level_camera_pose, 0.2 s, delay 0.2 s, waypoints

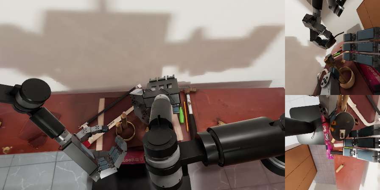R 79 542 212, 17 81 -57, -73 -29 -63, 46, tips -106 -55 138, -128 -134 132, -86 -132 129, -60 -148 126. L -82 602 161, 66 3 75, 75 -4 -66, 44, tips -113 64 132, -110 114 135, -85 132 132, -62 152 126. Base. Camera 734, 5 87 49, 100 -6 0
R520636303517581443427471437046t500500500i500500500m500500500r500500500 L479651290566503575575496434044t500500500i500500500m500500500r500500500 B500500500

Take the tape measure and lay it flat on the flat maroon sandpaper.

R520636303517581443428471437044t499500500i500500501 L488644287564505576576491436044
